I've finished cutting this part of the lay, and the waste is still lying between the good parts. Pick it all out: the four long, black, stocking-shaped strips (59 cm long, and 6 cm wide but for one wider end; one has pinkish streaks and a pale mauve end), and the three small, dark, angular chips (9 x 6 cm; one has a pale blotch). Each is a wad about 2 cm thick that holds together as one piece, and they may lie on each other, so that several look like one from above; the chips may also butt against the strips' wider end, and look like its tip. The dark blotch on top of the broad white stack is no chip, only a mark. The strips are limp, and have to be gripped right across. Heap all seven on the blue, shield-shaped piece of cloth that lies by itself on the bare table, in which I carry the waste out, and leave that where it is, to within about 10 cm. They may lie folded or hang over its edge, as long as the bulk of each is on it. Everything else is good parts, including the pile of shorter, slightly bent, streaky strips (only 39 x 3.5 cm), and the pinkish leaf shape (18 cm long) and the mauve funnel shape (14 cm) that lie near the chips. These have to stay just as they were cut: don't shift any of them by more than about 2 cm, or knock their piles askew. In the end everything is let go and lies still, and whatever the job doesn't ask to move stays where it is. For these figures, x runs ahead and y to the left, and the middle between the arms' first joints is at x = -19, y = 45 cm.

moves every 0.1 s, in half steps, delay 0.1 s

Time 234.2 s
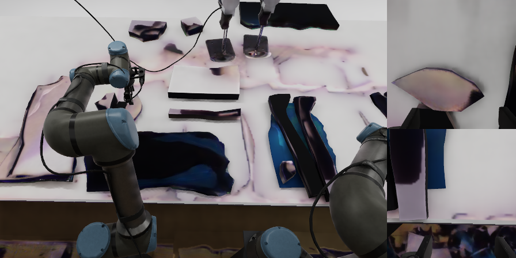C556 R684729336500600500600500499073 L418737454500600500509500400088

L392556549
L429570531
L453562522
L482536507
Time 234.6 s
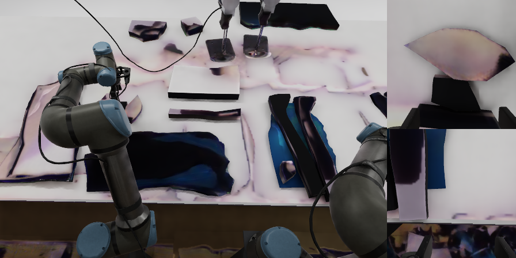C556 R684729336500600500600500499073 L400746462500600500508500400088

L492518502
hold
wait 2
L500530500
L500556500
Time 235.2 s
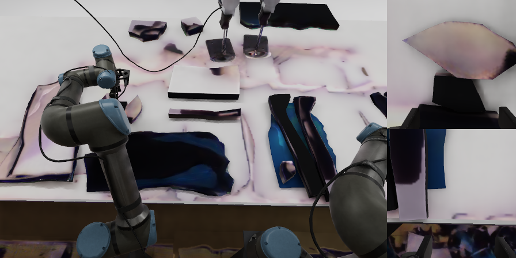C556 R684729336500600500600500499073 L399749462500600500508500400088

L500584500
L500592500500498500500
L500580500
L500560500
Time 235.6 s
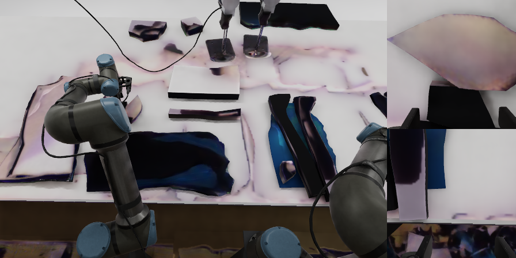C556 R684729336500600500600500499073 L399763463500600500509500400088

L500536500
L500526500
L500516500
L500512500
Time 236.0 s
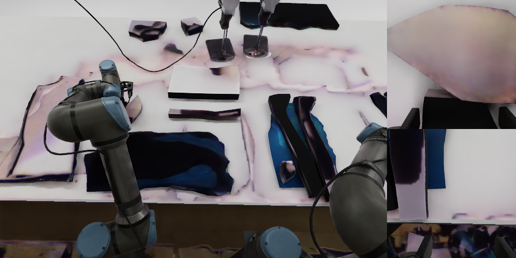C556 R684729336500600500600500499073 L399770463500600500509500400088

L500506498500500500460
L500504498500500500460
L500502500500500500460
L500500500500500500474
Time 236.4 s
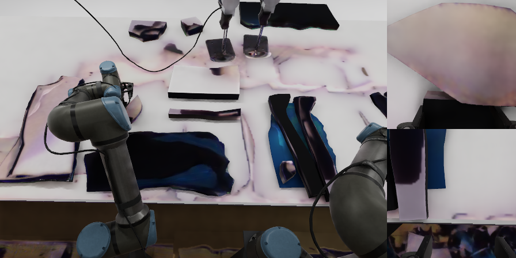C556 R684729336500600500600500499073 L399771463500600500509500400072

L500500500500500500475
L500500500500500500475
L498474500500500500475
L498450500
L500402502
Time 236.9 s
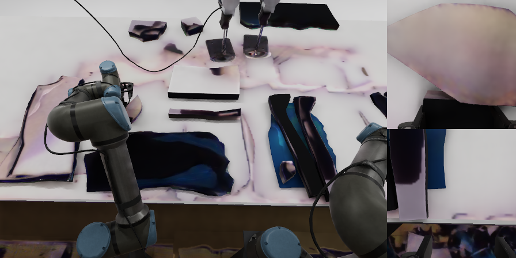C556 R684729336500600500600500499073 L399770462500600500509500400072

L502374502
L528358495
L551364488
L599412473500498500490
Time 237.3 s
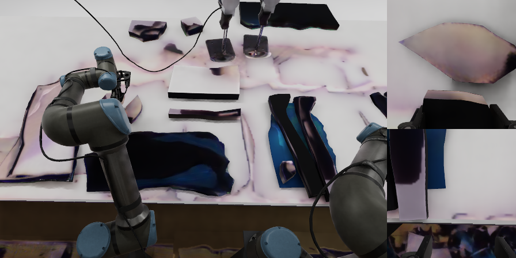C556 R684729336500600500600500499073 L401749462500600500509500400072

L626458462
L650496453
L650496453502498500490
L650498453
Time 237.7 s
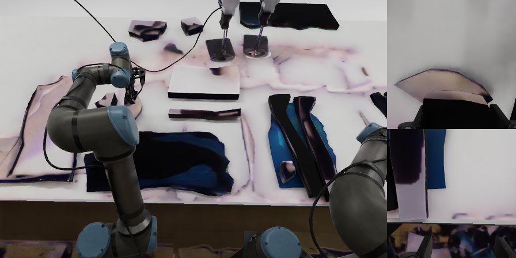C556 R684729336500600500600500499073 L424741455500600499510499401072

L648498451502496500490
L648500451
L650500451
L650500453500498500490
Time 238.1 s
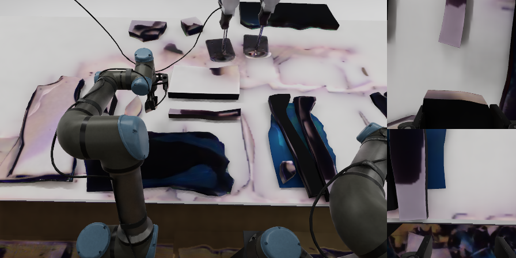C556 R684729336500600500600500499073 L451741446500600500512500401072

L648500453
L648500453
L648500453502498498490
L650502451
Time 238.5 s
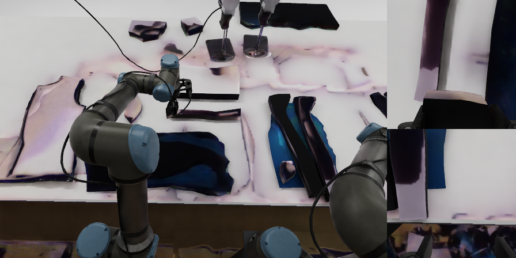C556 R684729336500600500600500499073 L479742437500600500513500401072

L650502453500496500490
L650502453
L648502453
L648504451502498500490
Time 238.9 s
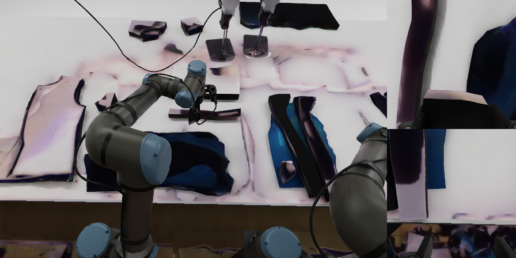C556 R684729336500600500600500499073 L506742428500600500514500401072

L650504453
L650504453
L648504453500498498490
L648504451
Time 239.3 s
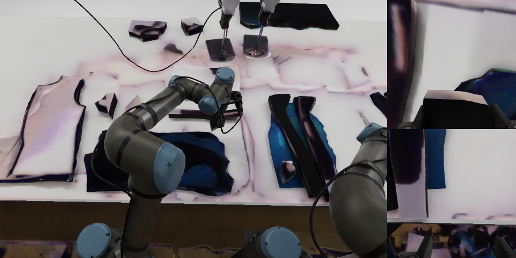C556 R684729336500600500600500499073 L533743420501600501515501401072

L650504451
L650504451500498500490
L650506451
L648504451500496500490
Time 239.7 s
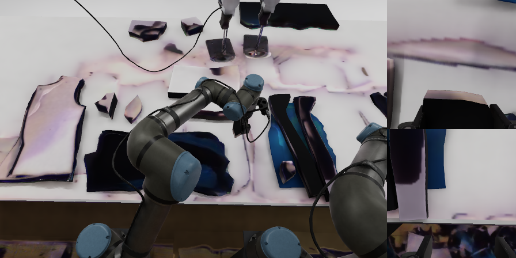C556 R684729336500600500600500499073 L561744411501600501516500401072

L650504451
L648506453
L650510453
L640538458500498500490
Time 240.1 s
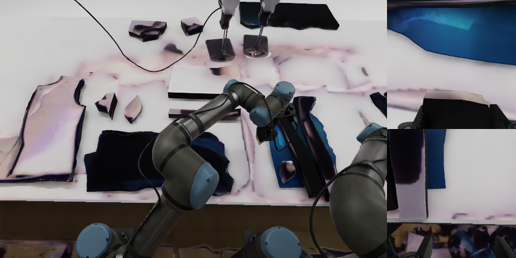C556 R684729336500600500600500499073 L588744402501600501518500402072

L630566462
L591590476
L561594485
L524584495
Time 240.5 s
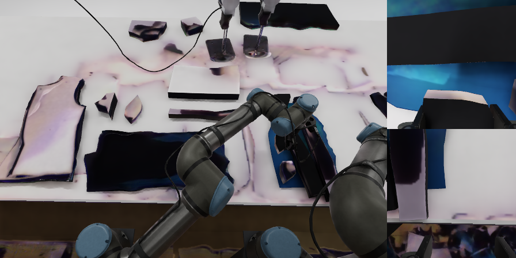C556 R684729336500600500600500499073 L609756396501600501518500402072

L512568497
L502536500500498500517
L500516500500498500517
L500502500500500500517
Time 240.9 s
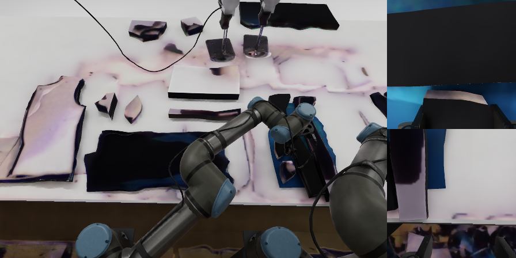C556 R684729336500600500600500499073 L612767396501600501519500402075

L500500500500500500509
L502494502
L502494500
L500502500
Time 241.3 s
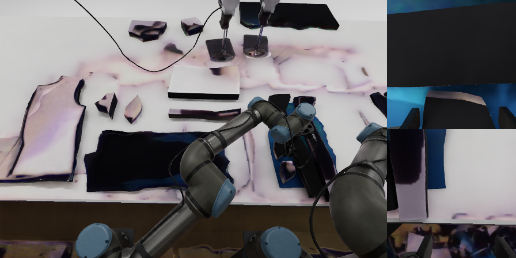C556 R684729336500600500600500499073 L612767396501600501519500402088

hold
hold
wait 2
L496476498
L494452496
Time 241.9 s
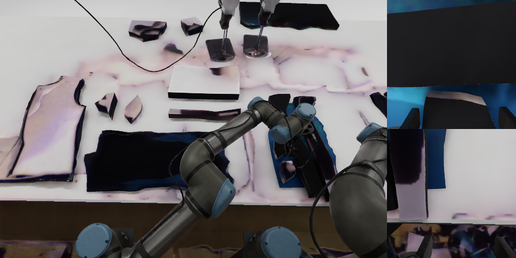C556 R684729336500600500600500499073 L612767396501600501519500402088

L481412489
L473388483
L442378467
L422386456
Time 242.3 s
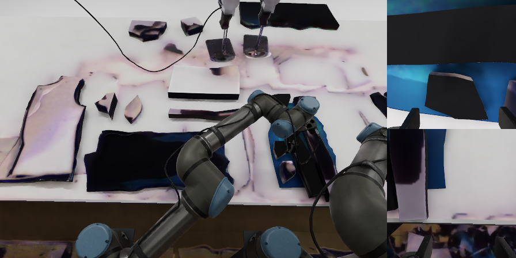C556 R684729336500600500600500499073 L608752393501600501519500402088

L410402448
L416408452
L432432461
L447448470
